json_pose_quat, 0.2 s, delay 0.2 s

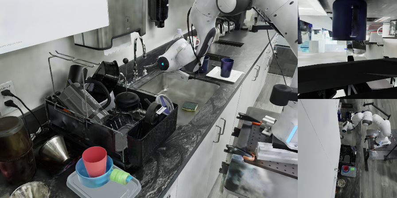R 563 -432 277, -9 -97 -23, 100 -9 0, 41. Camera 159 918 776, 39 -78 -49, -89 -45 1
{"arm": {"position": [0.563, -0.432, 0.277], "rotation": [0.419, 0.580, 0.529, -0.457], "gripper": 0.041}}

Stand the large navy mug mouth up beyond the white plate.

{"arm": {"position": [0.564, -0.435, 0.274], "rotation": [0.408, 0.587, 0.534, -0.452], "gripper": 0.040}}
